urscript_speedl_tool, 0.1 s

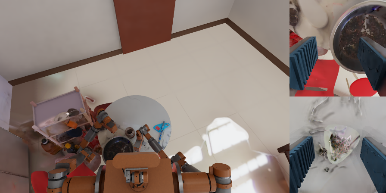R -73 1449 448, 0 100 0, -31 0 -95, 49. L -302 1210 497, -1 100 0, 81 0 -58, 43. Camera 1470, -2 83 55, 100 2 0

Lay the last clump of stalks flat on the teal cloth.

speedl(in_tool([0.004, 0.003, 0.017, -0.02, 0.03, -0.01]), a=5) # right
rq_move(112) # right
speedl(in_tool([0.000, 0.000, 0.000, 0.00, 0.00, 0.00]), a=5) # left
rq_move(133) # left
